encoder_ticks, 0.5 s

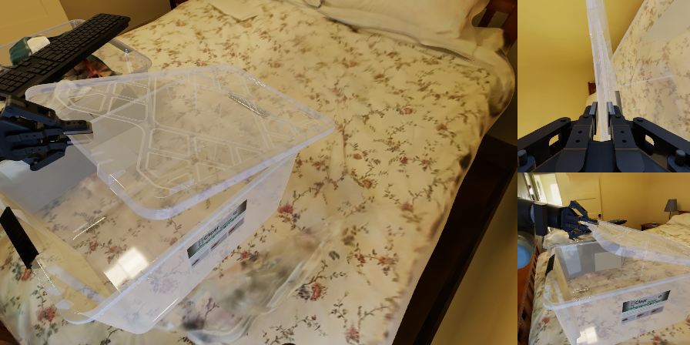R joints -176 -94 137 -206 -120 98, 489 49 374, 86 -43 -25, -23 11 -97, 12. Camera 408 -396 718, 47 40 -79, 65 -76 0
51,980,3608,-299,682,3168,12

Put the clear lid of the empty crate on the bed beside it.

28,925,3535,-177,701,3157,0
